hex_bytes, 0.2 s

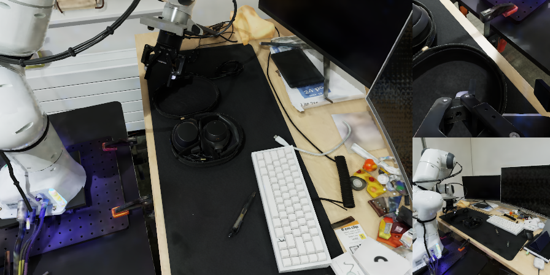R -149 714 760, -31 70 -65, -90 0 43, 76. Camera 774, 0 80 61, 100 0 0

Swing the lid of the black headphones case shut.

79F8008918068037EF9BA
